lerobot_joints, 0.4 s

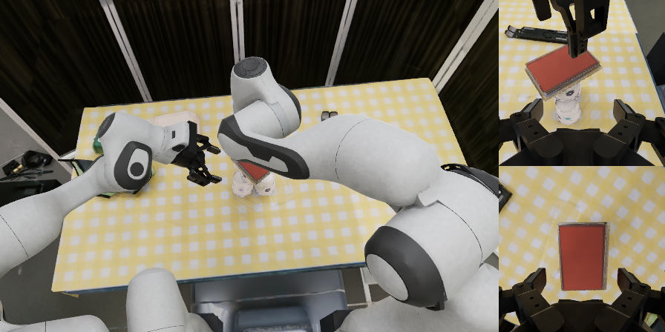R joints 13 5 20 -120 -2 124 131, 473 48 249, 0 -1 -100, -62 79 0, 85. L joints 102 63 -94 -147 26 136 26, 438 150 223, 3 -70 -71, -100 -5 0, 85. Camera -45 49 1121, 47 1 -88, -2 -100 -2
{"right_j1.pos": 12.6, "right_j2.pos": 4.6, "right_j3.pos": 20.3, "right_j4.pos": -119.6, "right_j5.pos": -2.1, "right_j6.pos": 123.9, "right_j7.pos": 130.5, "right_grip.pos": 100, "left_j1.pos": 102.2, "left_j2.pos": 62.8, "left_j3.pos": -94.5, "left_j4.pos": -147.4, "left_j5.pos": 25.9, "left_j6.pos": 136.0, "left_j7.pos": 25.6, "left_grip.pos": 100}

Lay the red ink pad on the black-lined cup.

{"done": true}
